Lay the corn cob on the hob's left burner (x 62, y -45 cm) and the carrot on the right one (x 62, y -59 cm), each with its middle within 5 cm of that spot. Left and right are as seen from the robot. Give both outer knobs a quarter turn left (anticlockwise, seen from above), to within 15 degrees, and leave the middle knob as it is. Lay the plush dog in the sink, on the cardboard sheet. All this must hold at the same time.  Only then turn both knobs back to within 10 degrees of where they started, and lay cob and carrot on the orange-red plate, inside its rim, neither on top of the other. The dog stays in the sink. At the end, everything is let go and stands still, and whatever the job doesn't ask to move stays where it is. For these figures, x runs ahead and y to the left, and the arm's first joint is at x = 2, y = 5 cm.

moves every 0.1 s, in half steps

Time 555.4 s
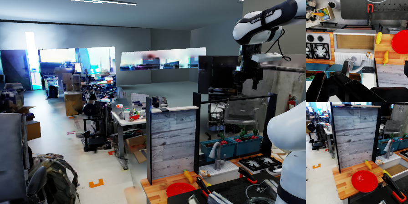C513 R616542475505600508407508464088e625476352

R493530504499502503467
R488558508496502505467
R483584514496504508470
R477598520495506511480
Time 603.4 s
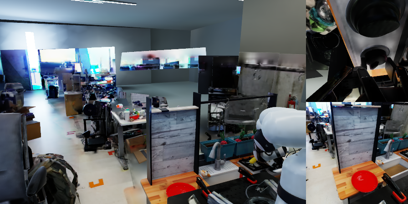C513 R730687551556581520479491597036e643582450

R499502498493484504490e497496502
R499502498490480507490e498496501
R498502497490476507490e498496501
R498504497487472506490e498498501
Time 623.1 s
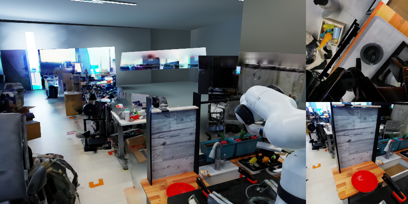C513 R690678537499600500418499557051e623553461

R504552507
R510552508
R513548508
R514538510
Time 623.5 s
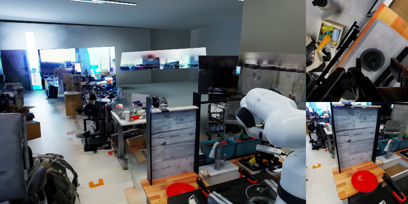C513 R689683536498600498417499556051e624556461

R512534511504502495500
R512532514505504497500
R512534514505504497500e525526495
R512536514505504497500e527526494
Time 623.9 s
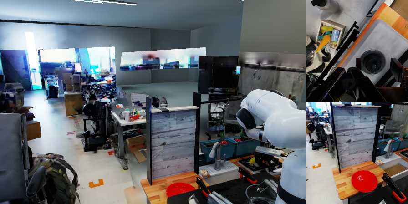C513 R689685536498600498417499556051e625558460

R513534513505504497500
R515526512505504497500
R515520512504502495500
R514518510504502495500
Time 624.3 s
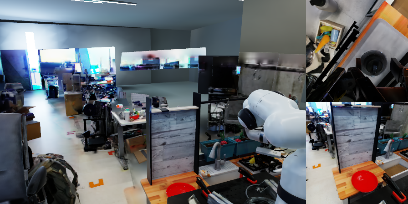C513 R689686537498600499417499556051e627559460

R511518509504502495500
R511518509504504495500
R512518507
R508514504
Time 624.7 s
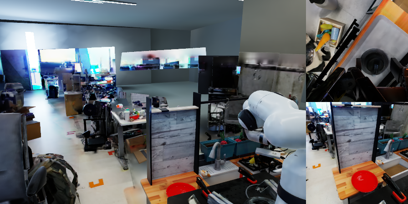C513 R690688537500600500418500558051e627560460

R507506503
hold
R499496503
R498496501
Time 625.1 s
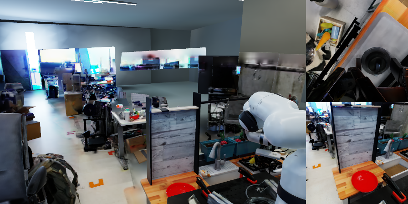C513 R691689538500600501418500558051e628562460

R497496499
R498498497
R498498497
R498498497
R498498497
R498498497
R498498497
R498498497498500501460
R498498497498500501460
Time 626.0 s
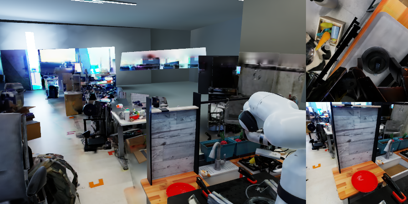C513 R691689538500600501418500558043e628562460

R498498497498500501460
R498498497498500501462
R499498496498500501464
R499498496498500501464
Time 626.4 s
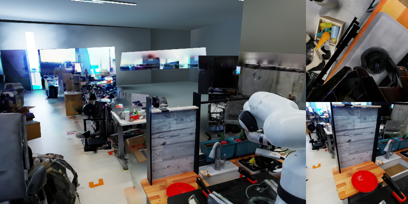C513 R691689538500600501418500558037e628562460

R499498496498500501464
R499498496
R499498496
R499498496
R499498496
R499498496498454501490
R499498496498410501490
R499498496498374501490
R499498496500358500490
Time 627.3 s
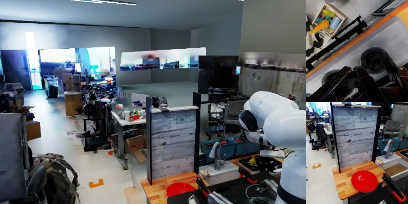C513 R691689538500600500402500519037e629561460

R501498497501350502490
R502498496501348502490
R502498496502348503490
R503498498502348503490
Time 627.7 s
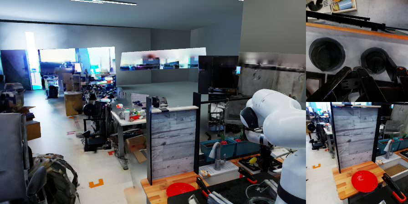C513 R690689538500600498417499445037e631559459

R501498497504392502490
R498498497504436502490
R498498497506470501490
R498498497506486501490
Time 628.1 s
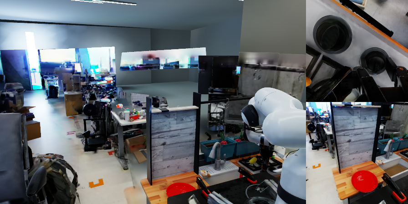C513 R690689538500600498440498420037e632558459

R498498497506492501490
R498498497504496502490
R498498497
R498498497
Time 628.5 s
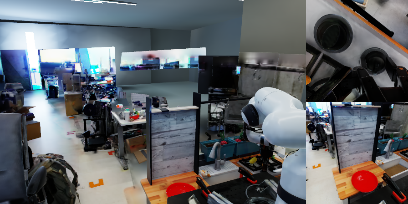C513 R690689538500600499442499419037e632557459

R498498497
R498500497
R498500497
R498500497
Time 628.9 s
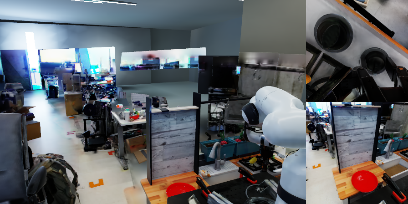C513 R690689538499600500443500418037e632556459

R496500498
R496500498
R498500497
R496500498500500500540
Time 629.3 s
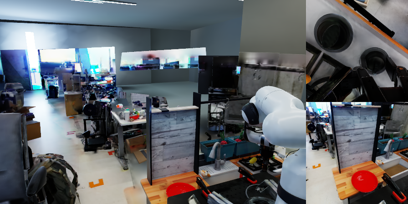C513 R690689538499600500443500418037e632556459

R496500498500500500540
R498500497498500501540
R501498504500500500540
R501496512502500499531
